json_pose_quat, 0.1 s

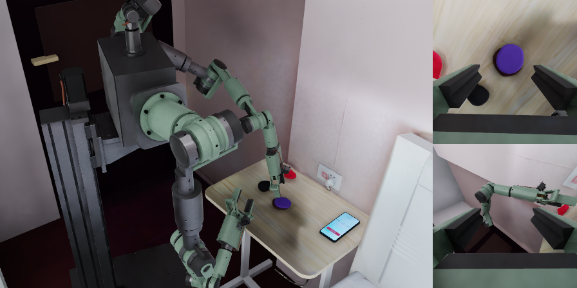R 371 -85 184, 59 64 49, 61 3 -79, 74. L 567 10 73, 17 -14 -98, -62 -78 0, 75. Base. Camera -181 -1264 1290, 29 77 -56, 94 -35 0
{"right": {"position": [0.371, -0.085, 0.184], "rotation": [0.715, -0.499, 0.077, -0.484], "gripper": 0.074}, "left": {"position": [0.567, 0.010, 0.073], "rotation": [0.036, 0.938, -0.327, 0.105], "gripper": 0.075}, "base": [0.000, 0.000, 0.000]}

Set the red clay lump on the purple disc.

{"right": {"rotation": [0.715, -0.499, 0.078, -0.483], "gripper": 0.075}, "left": {"position": [0.587, 0.038, 0.065], "rotation": [0.030, 0.950, -0.281, 0.134]}, "base": [0.000, 0.000, -0.003]}
